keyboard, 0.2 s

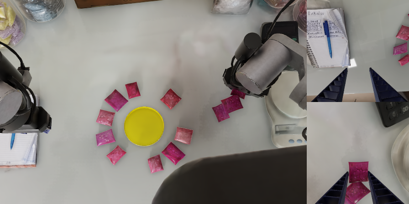R 252 904 305, 7 98 19, 93 1 -37, 42. L -292 797 162, 0 100 0, 100 0 2, 51. Camera 919, 0 96 28, 100 0 0

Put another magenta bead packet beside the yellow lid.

R> x42
